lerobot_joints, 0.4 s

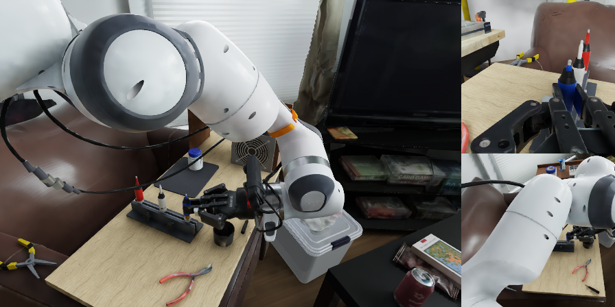R joints -28 74 -16 -66 48 58 16, 451 -150 309, -32 93 -15, 95 33 1, 19. Camera 45 -392 744, 81 29 -52, 36 -93 4
{"j1.pos": -27.8, "j2.pos": 73.9, "j3.pos": -16.2, "j4.pos": -66.3, "j5.pos": 48.2, "j6.pos": 58.2, "j7.pos": 16.2, "grip.pos": 21}

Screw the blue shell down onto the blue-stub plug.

{"j1.pos": -28.0, "j2.pos": 74.4, "j3.pos": -16.0, "j4.pos": -66.0, "j5.pos": 48.3, "j6.pos": 58.2, "j7.pos": 16.3, "grip.pos": 0}
